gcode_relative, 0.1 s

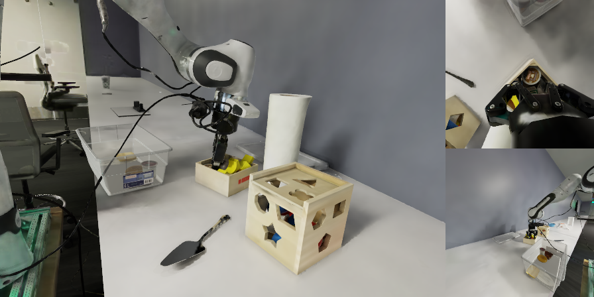R 525 57 54, -16 7 -98, 39 92 0, 52. Camera 209 -628 359, 42 85 -31, 90 -43 5

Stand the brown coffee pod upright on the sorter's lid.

G91 G1 X0.4 Y0.4 Z0.3 A0.0 B0.0 C0.0 S52.3
